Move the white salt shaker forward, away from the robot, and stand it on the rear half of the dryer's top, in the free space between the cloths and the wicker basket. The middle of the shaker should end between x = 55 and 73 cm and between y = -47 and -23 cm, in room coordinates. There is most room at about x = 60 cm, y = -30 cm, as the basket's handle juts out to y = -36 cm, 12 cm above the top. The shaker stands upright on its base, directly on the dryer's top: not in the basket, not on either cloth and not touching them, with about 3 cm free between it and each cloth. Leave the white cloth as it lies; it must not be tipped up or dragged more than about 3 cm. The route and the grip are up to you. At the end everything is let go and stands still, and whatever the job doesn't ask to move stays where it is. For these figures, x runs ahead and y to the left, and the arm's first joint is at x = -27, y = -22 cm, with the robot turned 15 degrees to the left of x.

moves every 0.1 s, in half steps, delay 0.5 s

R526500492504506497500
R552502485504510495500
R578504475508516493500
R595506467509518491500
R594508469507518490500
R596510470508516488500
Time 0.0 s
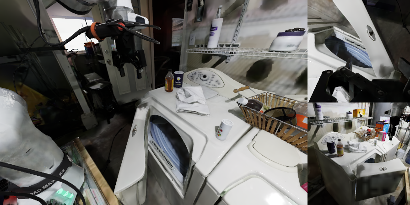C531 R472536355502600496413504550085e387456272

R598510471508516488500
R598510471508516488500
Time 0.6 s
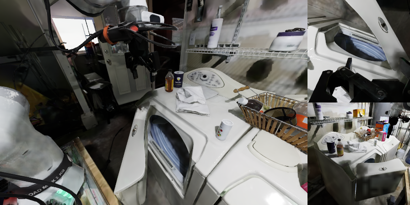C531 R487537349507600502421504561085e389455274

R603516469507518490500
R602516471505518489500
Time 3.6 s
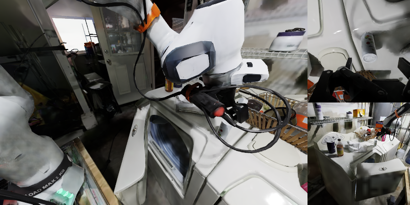C531 R561566325540591514468500595085e433456302

R515494501
R513496502
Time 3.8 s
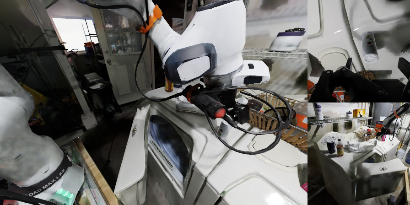C531 R562567325540591513468500595085e434457303

R508498502
R504500502
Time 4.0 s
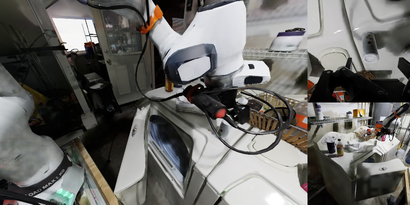C531 R562567325540591513468500595085e434457303

hold
hold
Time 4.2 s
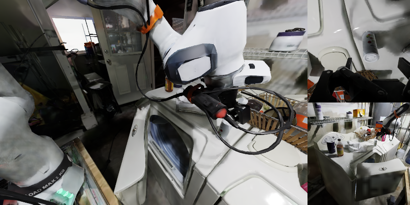C531 R562566325540591514468500595085e434457303

hold
hold
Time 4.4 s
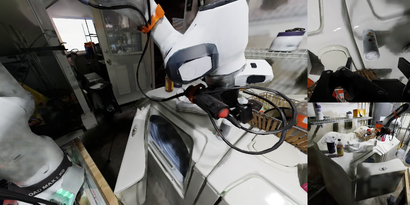C531 R563566325541590514467500595085e435457303

R505526503
R513552506
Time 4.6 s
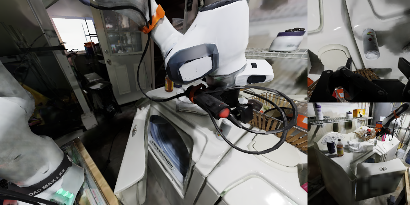C531 R564566325541590514467500594085e435457303

R520570509
R524574509
R527564508
R522540504
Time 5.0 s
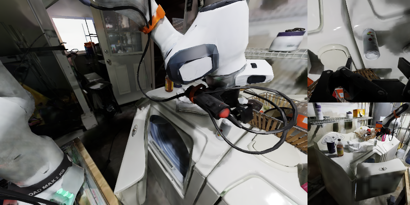C531 R564566326541590514467500594085e435457304

R521528503
R518520504
